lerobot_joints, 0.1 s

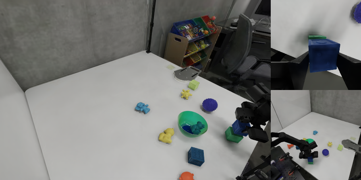R joints -28 117 64 -28 2 -60, 329 -180 105, 13 -10 -99, 52 -84 16, 46. Camera 397 470 644, 57 -51 -65, -65 -76 3
{"j1.pos": -27.8, "j2.pos": 116.8, "j3.pos": 64.1, "j4.pos": -27.7, "j5.pos": 1.6, "j6.pos": -60.0, "grip.pos": 54}

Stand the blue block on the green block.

{"j1.pos": -27.3, "j2.pos": 117.3, "j3.pos": 63.8, "j4.pos": -26.6, "j5.pos": 1.8, "j6.pos": -59.7, "grip.pos": 41}
